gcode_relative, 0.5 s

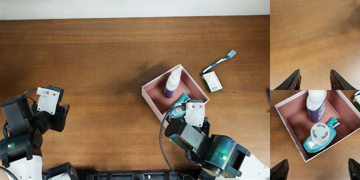R 182 -149 205, 66 3 -75, 1 -100 -3, 70. L 230 251 214, 65 -22 -72, -28 -96 4, 35. Camera -1 7 920, 37 0 -93, -1 -100 -1

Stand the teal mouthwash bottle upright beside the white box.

T1 G91 G1 X3.8 Y1.0 Z-4.4 A0.0 B-0.1 C0.4 S69.7
T2 G91 G1 X-6.0 Y14.6 Z11.4 A-0.1 B-0.6 C0.4 S35.4
